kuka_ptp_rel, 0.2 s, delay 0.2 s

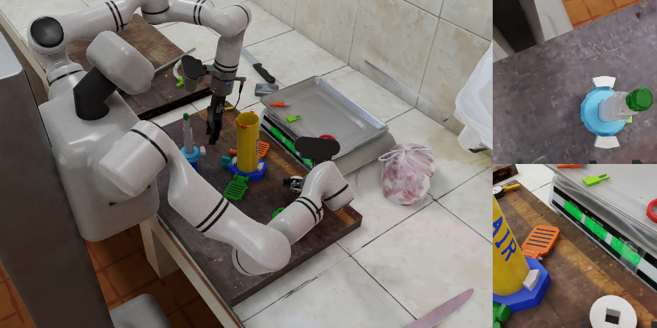R joints 22 86 -97 -76 -89 -64 130, 421 -163 86, 34 64 -69, 82 -56 -12, 61. L joints -94 -90 135 58 80 101 -38, 298 65 150, -19 8 -98, 39 92 0, 38. Camera -221 -833 1010, 42 60 -68, 82 -58 0

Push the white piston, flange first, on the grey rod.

R: PTP_REL {A1 0.46, A2 0.68, A3 -0.35, A4 0.62, A5 -0.46, A6 0.56, A7 -0.12}
R: GRIP(62.0)
L: GRIP(37.4)
